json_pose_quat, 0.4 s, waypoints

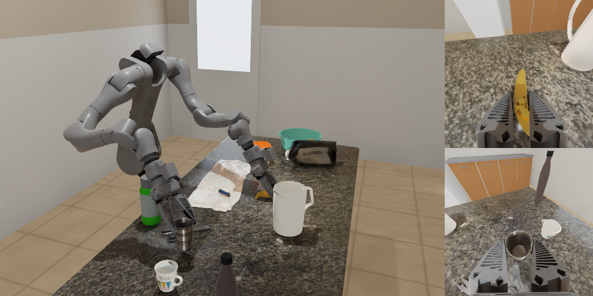R 445 -611 127, 62 -32 -72, -46 -89 0, 73. L 641 -73 22, 56 -9 -82, -16 -99 0, 44. Camera 970 -1665 829, -32 88 -34, 94 34 0
{"right": {"position": [0.445, -0.611, 0.127], "rotation": [0.089, 0.901, -0.217, 0.366], "gripper": 0.073}, "left": {"position": [0.641, -0.073, 0.022], "rotation": [0.026, 0.952, -0.074, 0.297], "gripper": 0.044}}

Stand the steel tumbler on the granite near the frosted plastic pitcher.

{"right": {"position": [0.462, -0.576, 0.131], "rotation": [0.079, 0.904, -0.192, 0.374], "gripper": 0.069}, "left": {"position": [0.636, -0.065, 0.078], "rotation": [0.029, 0.944, -0.070, 0.320], "gripper": 0.045}}
